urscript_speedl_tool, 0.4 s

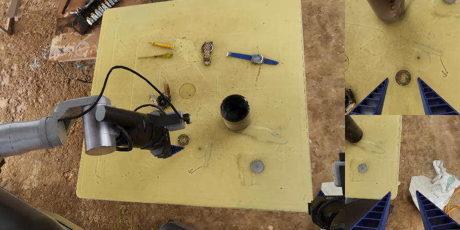R 143 727 42, -2 87 50, 100 1 2, 49. L -214 824 204, 47 88 7, 14 1 -99, 58. Camera 858, -26 92 30, 96 28 0

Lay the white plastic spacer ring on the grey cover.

speedl(in_tool([0.000, 0.000, 0.000, 0.00, 0.00, 0.00]), a=5) # right
rq_move(132) # right
speedl(in_tool([-0.022, -0.001, 0.038, -0.02, 0.00, -0.01]), a=5) # left
rq_move(131) # left
